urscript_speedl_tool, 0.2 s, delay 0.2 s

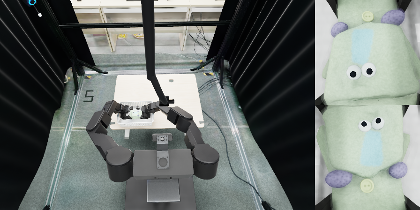R -135 1249 657, -62 79 1, 2 0 100, 56. L -222 1246 656, 60 80 4, 2 4 -100, 63. Camera 1279, 0 85 52, 100 0 0

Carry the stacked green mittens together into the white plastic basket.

speedl(in_tool([0.006, -0.002, -0.001, 0.00, 0.00, 0.00]), a=5) # right
rq_move(143) # right
speedl(in_tool([0.002, -0.002, -0.005, 0.00, 0.00, 0.00]), a=5) # left
rq_move(141) # left
